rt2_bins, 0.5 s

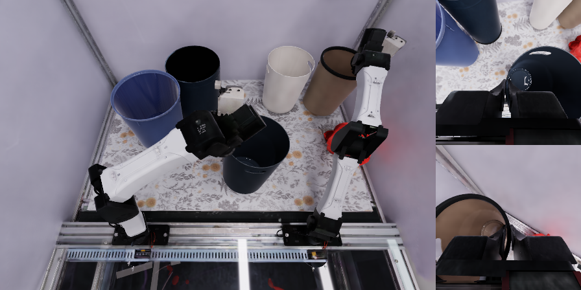R 549 -548 245, 47 -69 -54, -84 -55 -3, 12. L 240 0 308, 77 -7 -63, -11 -99 -2, 5. Camera -123 13 858, 51 2 -86, 1 -100 -2

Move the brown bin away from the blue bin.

0 128 128 126 128 128 126 138 126 108 91 137 135 119 255
